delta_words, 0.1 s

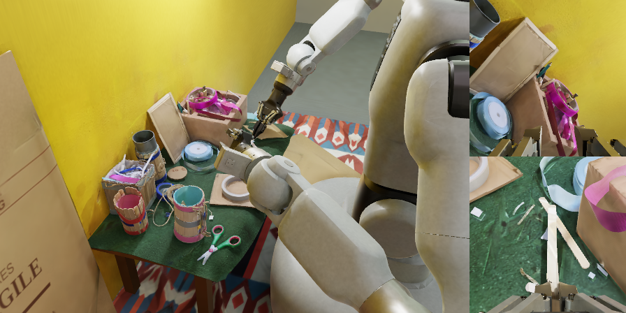R 66 758 1074, -51 73 -46, -67 0 75, 7. L -24 562 790, -32 29 90, 40 -82 40, 31. Camera 789, 0 62 79, 100 0 0

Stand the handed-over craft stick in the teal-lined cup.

R left 1 up 9 near 3 tipnear 1 tipleft 1 close 7 L right 0 tipaway 0 close 1
